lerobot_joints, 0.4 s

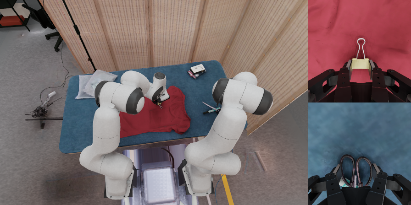R joints -17 25 -15 -136 40 154 8, 405 -513 18, 9 15 -98, -86 52 0, 55. L joints -19 32 -9 -119 10 150 73, 511 -27 30, 0 0 -100, -45 89 0, 30. Camera -161 23 1167, 51 -1 -86, -3 -100 -1
{"right_j1.pos": -17.2, "right_j2.pos": 24.5, "right_j3.pos": -15.1, "right_j4.pos": -136.1, "right_j5.pos": 40.2, "right_j6.pos": 154.3, "right_j7.pos": 7.8, "right_grip.pos": 64, "left_j1.pos": -19.1, "left_j2.pos": 31.6, "left_j3.pos": -9.1, "left_j4.pos": -119.4, "left_j5.pos": 9.8, "left_j6.pos": 150.3, "left_j7.pos": 73.0, "left_grip.pos": 35}

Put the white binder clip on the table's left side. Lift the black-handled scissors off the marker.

{"right_j1.pos": -12.2, "right_j2.pos": 12.2, "right_j3.pos": -21.2, "right_j4.pos": -140.3, "right_j5.pos": 28.2, "right_j6.pos": 148.1, "right_j7.pos": 18.7, "right_grip.pos": 18, "left_j1.pos": -16.6, "left_j2.pos": 22.1, "left_j3.pos": -11.1, "left_j4.pos": -121.8, "left_j5.pos": 7.0, "left_j6.pos": 143.3, "left_j7.pos": 75.8, "left_grip.pos": 0}
